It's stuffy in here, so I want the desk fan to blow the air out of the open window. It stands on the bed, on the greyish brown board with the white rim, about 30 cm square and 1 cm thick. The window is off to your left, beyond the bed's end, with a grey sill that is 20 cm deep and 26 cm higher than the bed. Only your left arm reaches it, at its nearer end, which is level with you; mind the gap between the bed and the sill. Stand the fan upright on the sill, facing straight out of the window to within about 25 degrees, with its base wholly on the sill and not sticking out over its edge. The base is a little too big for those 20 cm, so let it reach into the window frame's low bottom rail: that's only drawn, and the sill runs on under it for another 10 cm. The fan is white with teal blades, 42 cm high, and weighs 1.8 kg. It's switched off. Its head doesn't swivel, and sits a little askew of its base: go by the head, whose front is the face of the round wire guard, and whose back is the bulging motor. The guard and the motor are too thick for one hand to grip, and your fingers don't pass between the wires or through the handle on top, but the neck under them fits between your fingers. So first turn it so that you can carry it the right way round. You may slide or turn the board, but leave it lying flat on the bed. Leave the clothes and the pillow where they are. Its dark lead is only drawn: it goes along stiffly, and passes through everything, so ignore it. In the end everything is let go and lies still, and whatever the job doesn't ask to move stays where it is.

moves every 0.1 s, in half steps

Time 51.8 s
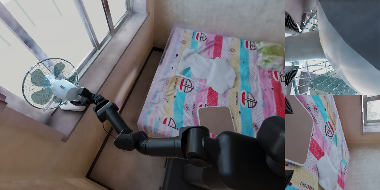C559 R677738315466526590594501535095e724661217 L366693368405519525523490597063e484674290

L481478504
L480478502499498505490
L485478502
L490478503
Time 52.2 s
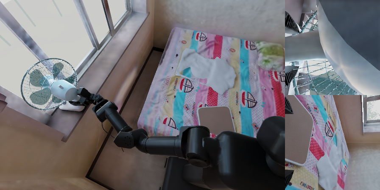C559 R677738315466526590594501535095e724661217 L364693368405518524523490597063e484673293

L493478504
L493478504
L493478504
L495480503
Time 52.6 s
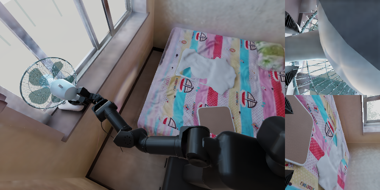C559 R677738315466526590594501535095e724661217 L364691368404517524523491597063e483672293

L498488501
L500496500
hold
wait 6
L498502501497500499490
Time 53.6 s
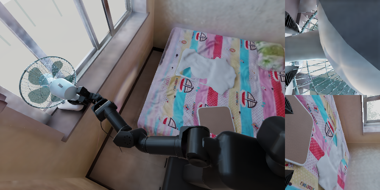C559 R677738315466526590594501535095e724661217 L364690368404517524523492597063e483672293

L498504501
L499510498493500500490
L499516498490502499490
L499518498490502499490
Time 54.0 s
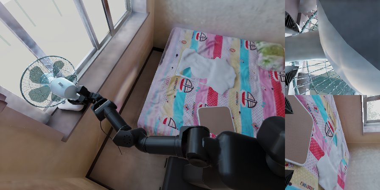C559 R677738315466526590594501535095e724661217 L364692369405518524524496597063e483671293

L498518497491500501490
L498518497491500501490
L499520498493500500490
L499512498
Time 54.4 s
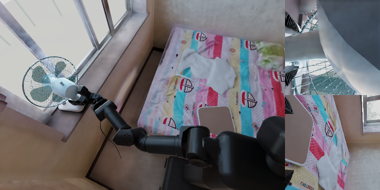C559 R677738315466526590594501535095e724661217 L363694369405519524524500597063e483671294

L499512498
L499512498
L498514497
L500518496
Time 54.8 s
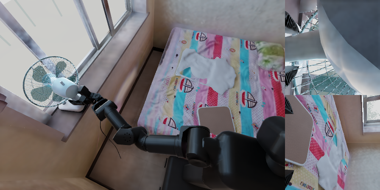C559 R677738315466526590594501535095e724661217 L363695370405519524525500597063e483671295

L500522496
L500522496
L500522493
L500522493
